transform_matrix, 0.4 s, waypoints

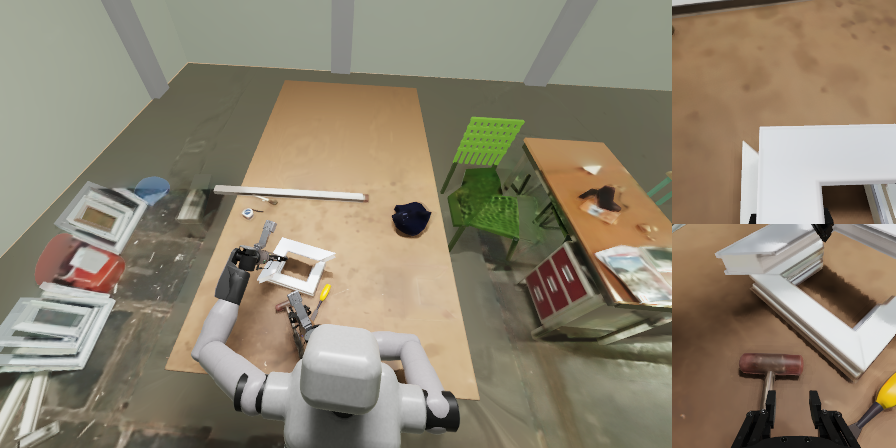R 340 201 98, 65 42 -64, 53 -85 -1, 31. L 571 320 114, 53 -24 -81, -29 -95 9, 59. Camera -84 29 1221, 62 3 -79, 8 -100 2
right matrix: 0.544 0.534 0.647 0.340 0.335 -0.845 0.417 0.201 0.769 -0.010 -0.639 0.098; gripper: 0.031
left matrix: 0.795 -0.289 0.533 0.571 -0.188 -0.953 -0.237 0.320 0.576 0.088 -0.813 0.114; gripper: 0.059

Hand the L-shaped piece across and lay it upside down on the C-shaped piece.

right matrix: 0.619 0.473 0.627 0.321 0.330 -0.881 0.339 0.225 0.713 -0.002 -0.701 0.078; gripper: 0.030
left matrix: 0.814 -0.259 0.519 0.578 -0.223 -0.966 -0.132 0.341 0.536 -0.008 -0.844 0.071; gripper: 0.019
